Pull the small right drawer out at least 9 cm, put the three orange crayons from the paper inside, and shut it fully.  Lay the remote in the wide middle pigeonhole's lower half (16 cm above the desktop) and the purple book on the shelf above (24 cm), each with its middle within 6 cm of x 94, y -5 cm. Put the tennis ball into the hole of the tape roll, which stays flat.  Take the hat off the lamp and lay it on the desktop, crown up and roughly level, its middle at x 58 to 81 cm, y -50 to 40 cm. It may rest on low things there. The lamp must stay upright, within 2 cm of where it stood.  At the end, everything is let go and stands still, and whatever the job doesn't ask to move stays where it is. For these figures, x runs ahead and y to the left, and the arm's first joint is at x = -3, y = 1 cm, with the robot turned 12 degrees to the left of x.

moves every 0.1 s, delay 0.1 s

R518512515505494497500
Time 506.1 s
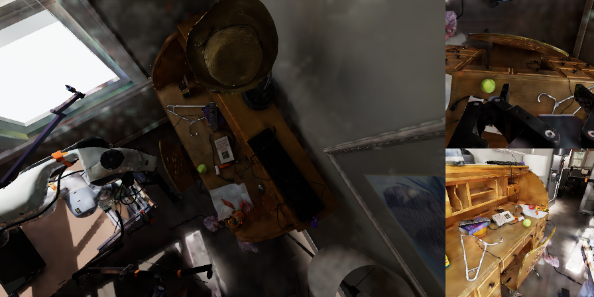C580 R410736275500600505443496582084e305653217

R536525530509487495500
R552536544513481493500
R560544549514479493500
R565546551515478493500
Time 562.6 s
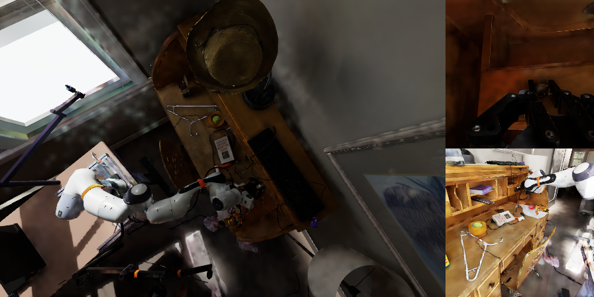C580 R561780244579556525470500595020e400728217

R456499475
R461499478
R464499479
R468499482
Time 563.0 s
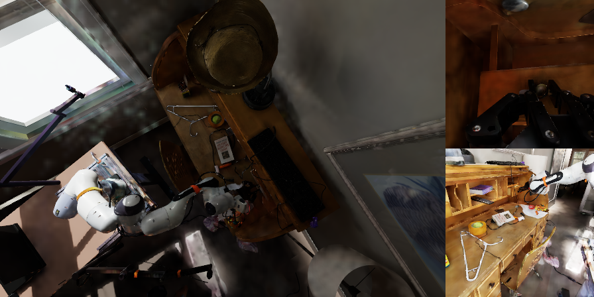C580 R553780239579556526469499595020e397719208

R473499484
R477499486
R482499489
R486499491
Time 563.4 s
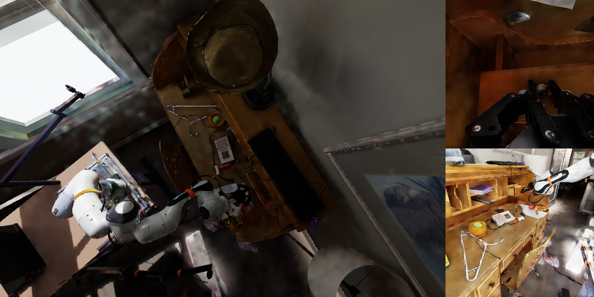C580 R546780235578557526470499595020e393712203

R488499493
R490499494
R491498494
R491498494
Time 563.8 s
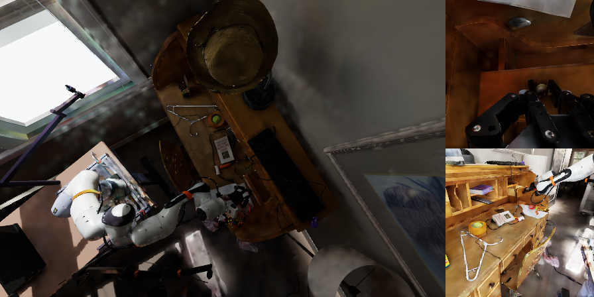C580 R543780233578557525470499595020e391709200

R493498495
R496498497
R499498499
R500498500
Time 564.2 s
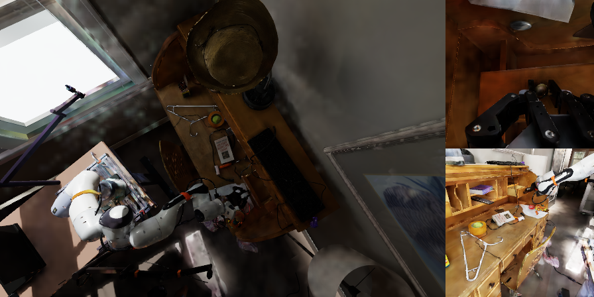C580 R541780232578557525470499595020e390708199

R500498499
R500498500499501500525
R500498500499501500525
R500498500499501500525
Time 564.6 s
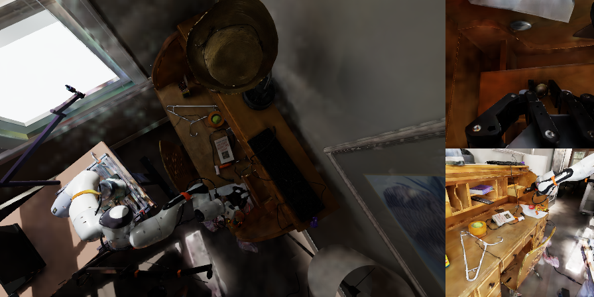C580 R540781231578558525470499595029e390707199

R502495503499500499516
R504492507500500498507
R504493507
R504495506
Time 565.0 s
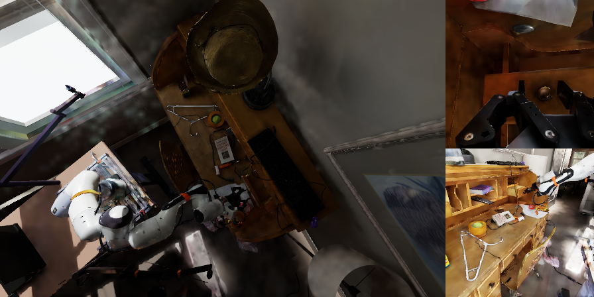C580 R540780231578558524471500596045e390707199

R503498504
R502500501
R502501499
R502500498
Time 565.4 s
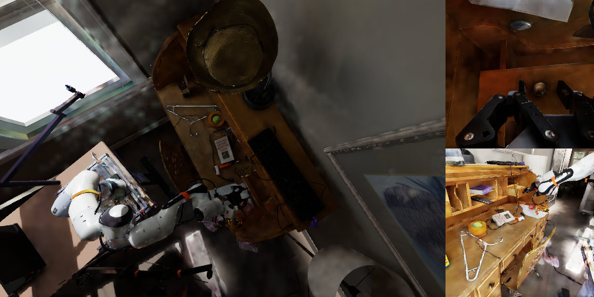C580 R540780232578557524471500596045e390707200

R502500498
R502500499
hold
hold
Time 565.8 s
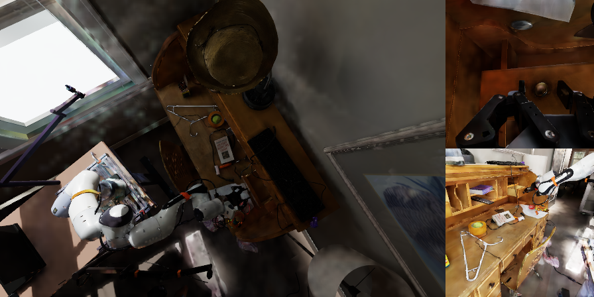C580 R541779232578557524471500596045e390706199

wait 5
R480506488500501502500
R459512476500502503500
R449519469501508509500
R444523468501513515500
R451521474502518520500
